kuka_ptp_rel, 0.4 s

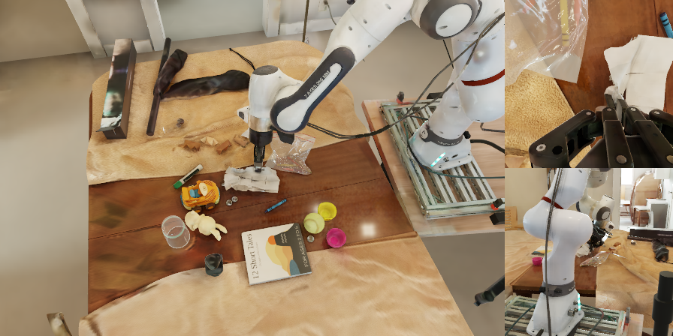R joints -17 31 16 -114 20 147 -7, 623 33 44, 7 33 -94, 21 92 33, 9. Camera 723 609 997, -7 -52 -85, -99 12 1

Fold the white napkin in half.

PTP_REL {A1 -0.42, A2 0.13, A3 0.27, A4 0.18, A5 0.39, A6 -0.38, A7 -0.44}
GRIP(30.3)
